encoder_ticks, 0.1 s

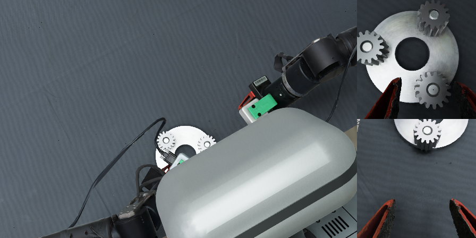R joints 5 118 -36 -31 -51 -12, 220 -159 70, -4 56 -82, 100 7 0, 55. L joints 9 143 -30 70 81 -38, 190 45 54, 20 -51 -84, -92 -40 2, 54. Camera 169 62 1031, 13 -8 -99, -51 -86 0
2105,3394,1635,1697,1463,1908,55,2155,3678,1704,2839,2967,1619,54

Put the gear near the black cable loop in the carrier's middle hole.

2105,3394,1635,1697,1463,1908,55,2040,3724,1642,2719,2972,1595,55
